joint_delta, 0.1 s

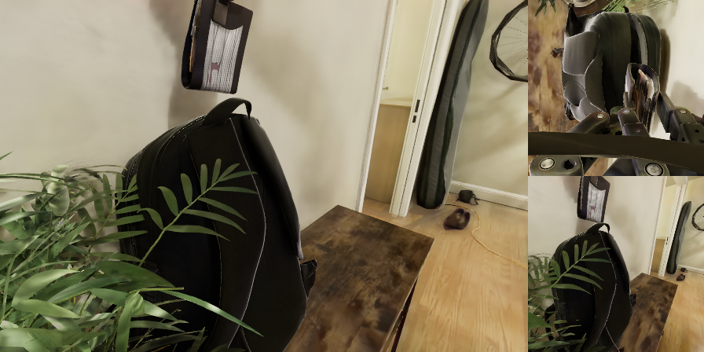R joints 14 21 1 -72 6 106 99, 702 205 573, 18 16 -97, 98 5 19, 28. Camera 410 455 502, 58 -73 -37, -78 -63 2

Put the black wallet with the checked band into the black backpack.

R513591502605495466518472
